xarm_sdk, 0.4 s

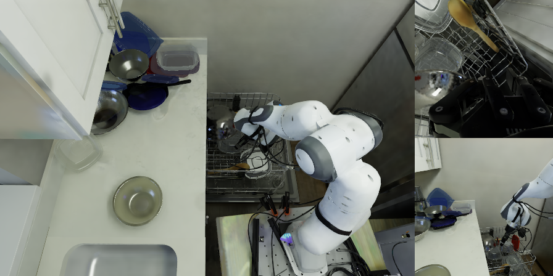R 443 210 -57, -1 37 -93, -67 68 28, 27. Camera -108 419 1123, 46 -4 -89, -9 -100 0
arm.set_servo_cartesian([442.8, 209.9, -57.1, 163.0, 14.2, -139.9])
arm.set_gripper_position(266)

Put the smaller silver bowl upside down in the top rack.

arm.set_servo_cartesian([405.4, 258.0, 80.6, 145.9, 9.6, -174.0])
arm.set_gripper_position(262)
